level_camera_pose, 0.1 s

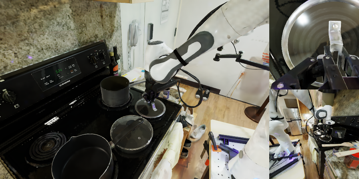R 92 546 653, 0 100 -1, -82 0 -57, 19. Camera 652, 0 57 82, 100 0 0
R523636413500600499418500443019

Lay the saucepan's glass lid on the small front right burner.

R523636413500600499418500443052
